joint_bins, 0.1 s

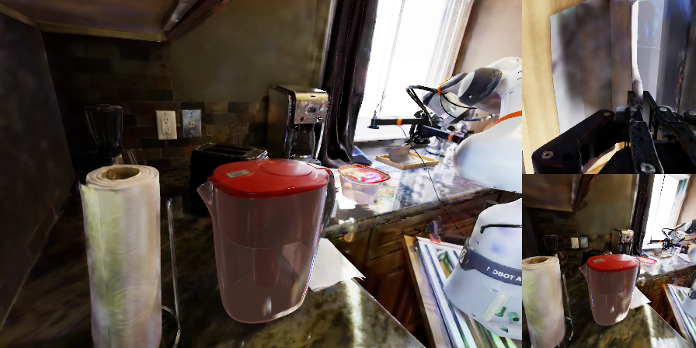R joints -102 55 17 -61 25 135 23, 875 61 112, 40 47 -79, 54 57 62, 9. Camera -608 332 402, 88 32 -36, 36 -93 5

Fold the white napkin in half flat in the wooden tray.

128 130 128 130 128 128 128 1
